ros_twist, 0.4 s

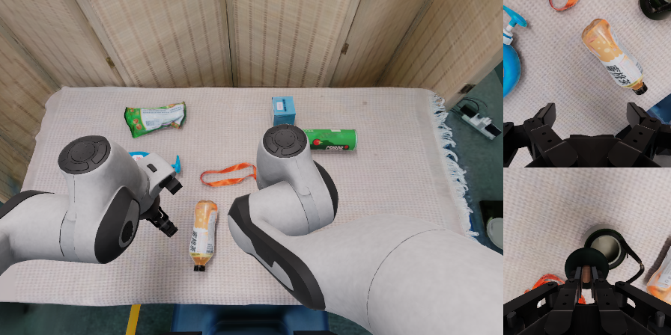R 413 -83 154, 0 0 -100, -36 93 0, 10. L 369 194 199, -1 -1 -100, -69 -73 2, 85. Camera 188 -35 880, 41 1 -91, -1 -100 -1

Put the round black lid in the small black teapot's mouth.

right_twist: {linear: {x: -0.008, y: 0.020, z: 0.001}, angular: {x: 0.00, y: 0.00, z: 0.00}}
right_gripper: {position: 0.000}
left_twist: {linear: {x: 0.000, y: 0.028, z: 0.004}, angular: {x: 0.02, y: -0.02, z: 0.01}}
left_gripper: {position: 0.085}
